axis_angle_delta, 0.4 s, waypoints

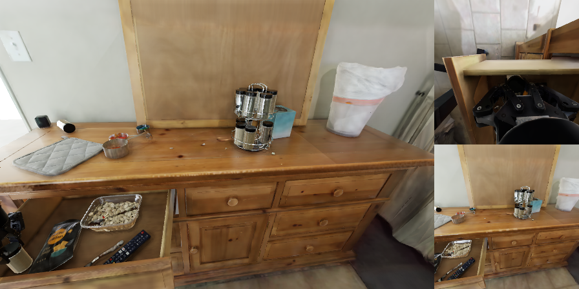R 347 269 -177, 1 0 -100, 97 23 1, 44. Camera 98 -328 369, 88 5 -48, 8 -100 5

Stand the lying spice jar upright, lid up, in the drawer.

position: 0.0 0.0 14.2; rotation: -0.20 0.49 0.85 0.6; gripper: 7.6
